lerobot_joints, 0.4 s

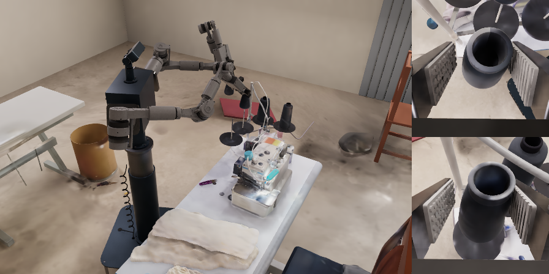R joints -3 107 64 -56 36 75 16, 515 254 410, 45 54 -71, 77 -64 0, 44. L joints 9 66 -89 -113 -85 142 -53, 428 352 441, 34 -20 -92, -51 -86 0, 45. Camera 500 -1557 1348, -9 82 -56, 99 11 0
{"right_j1.pos": -3.0, "right_j2.pos": 106.9, "right_j3.pos": 63.8, "right_j4.pos": -55.6, "right_j5.pos": 35.5, "right_j6.pos": 75.2, "right_j7.pos": 15.5, "right_grip.pos": 54, "left_j1.pos": 9.2, "left_j2.pos": 66.1, "left_j3.pos": -88.9, "left_j4.pos": -112.8, "left_j5.pos": -84.6, "left_j6.pos": 142.4, "left_j7.pos": -52.8, "left_grip.pos": 55}

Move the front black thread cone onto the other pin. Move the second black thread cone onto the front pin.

{"right_j1.pos": -6.1, "right_j2.pos": 106.2, "right_j3.pos": 56.9, "right_j4.pos": -57.1, "right_j5.pos": 37.0, "right_j6.pos": 70.7, "right_j7.pos": 19.4, "right_grip.pos": 35, "left_j1.pos": 9.2, "left_j2.pos": 66.1, "left_j3.pos": -88.8, "left_j4.pos": -112.8, "left_j5.pos": -84.6, "left_j6.pos": 142.4, "left_j7.pos": -52.8, "left_grip.pos": 35}
